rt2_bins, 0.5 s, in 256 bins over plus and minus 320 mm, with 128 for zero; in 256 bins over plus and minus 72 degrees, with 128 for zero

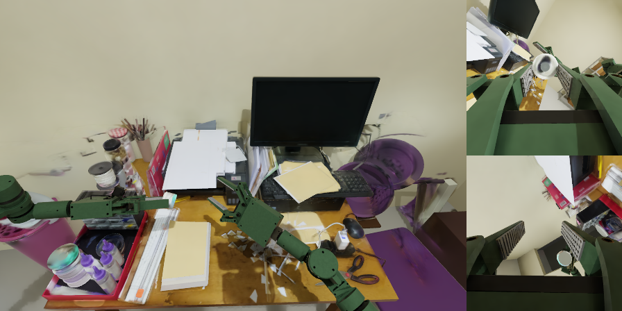R 583 53 285, 65 76 7, -43 44 -79, 65. L 515 194 309, 17 -98 -10, -75 -20 63, 42. Base. Camera 110 0 802, 78 0 -63, 0 -100 0

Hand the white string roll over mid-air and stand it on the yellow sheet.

0 99 155 135 135 141 161 55 128 128 128 128 128 128 147 128 128 128
